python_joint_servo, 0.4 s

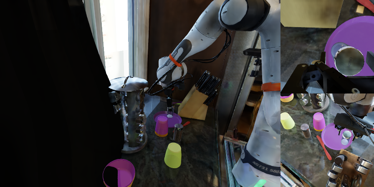R joints -11 17 -22 -127 -2 135 -43, 414 -295 72, -21 -3 -98, -19 98 1, 70. Camera 255 538 532, 39 -83 -40, -90 -43 1
arm.servo_j([-0.193, 0.290, -0.378, -2.218, -0.033, 2.349, -0.750])
arm.gripper.move(0.070)

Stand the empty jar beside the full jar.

arm.servo_j([-0.198, 0.315, -0.372, -2.224, -0.024, 2.392, -0.755])
